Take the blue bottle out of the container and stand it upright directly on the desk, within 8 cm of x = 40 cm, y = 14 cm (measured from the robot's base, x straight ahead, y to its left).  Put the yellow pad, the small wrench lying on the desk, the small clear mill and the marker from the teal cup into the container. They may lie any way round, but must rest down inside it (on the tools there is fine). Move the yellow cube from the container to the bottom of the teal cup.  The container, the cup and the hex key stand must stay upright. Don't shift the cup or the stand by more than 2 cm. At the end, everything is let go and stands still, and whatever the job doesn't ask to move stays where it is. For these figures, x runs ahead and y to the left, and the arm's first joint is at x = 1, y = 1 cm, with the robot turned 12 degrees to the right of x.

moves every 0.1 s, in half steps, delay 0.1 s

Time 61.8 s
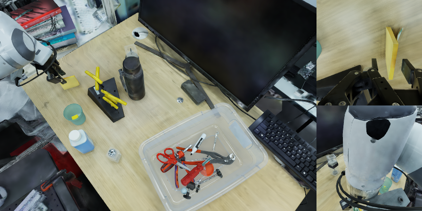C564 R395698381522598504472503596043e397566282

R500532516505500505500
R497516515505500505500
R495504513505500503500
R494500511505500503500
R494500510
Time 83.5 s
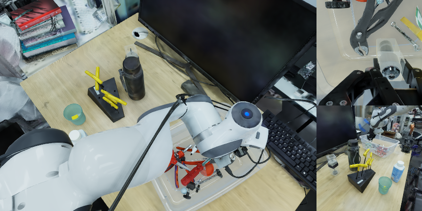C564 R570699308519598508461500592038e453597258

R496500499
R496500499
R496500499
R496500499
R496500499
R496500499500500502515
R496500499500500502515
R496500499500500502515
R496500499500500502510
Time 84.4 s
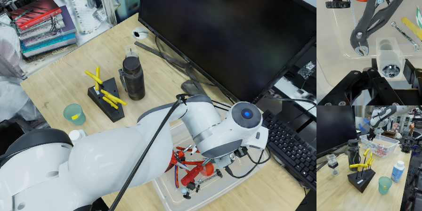C564 R570699308519598508461500592053e453597258

R491478496
R487456495
R469416490
R449382485
R426366473
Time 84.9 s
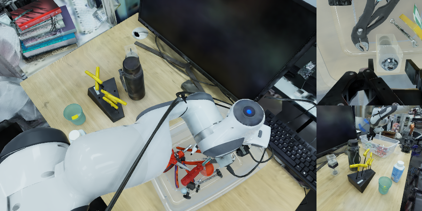C564 R570692308520598508461500592054e450592257

R408362463
R409394459
R417428459
R437466467
R456490477
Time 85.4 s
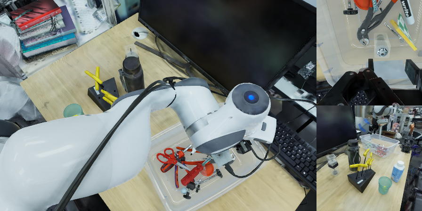C564 R560672303520598508461501592054e442576254

R472502484
R481504490
R488500492
R490496494
R493494497
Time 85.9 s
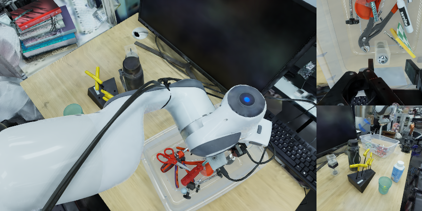C564 R557673302518598507461501592054e440573253

R496494499
R498496502
R499500504
R501502506
R503502503
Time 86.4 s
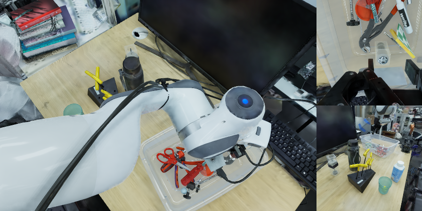C564 R557672301519598508461500592054e439571252

R503502503
R503502503
R503502503
R503502503
hold
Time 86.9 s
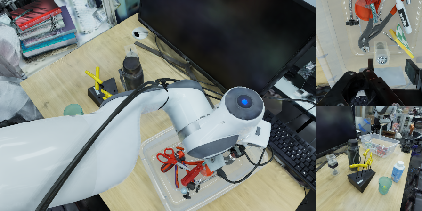C564 R556672301519598508461500592054e439571252

hold
R504502501
R504502499
R504502501
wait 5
R504500501
R504500501
hold
hold
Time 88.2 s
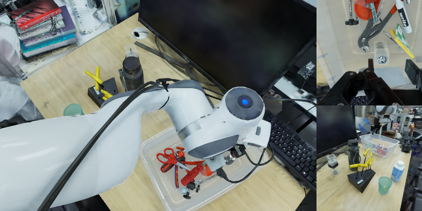C564 R557672302519598508461500592054e439572252

done
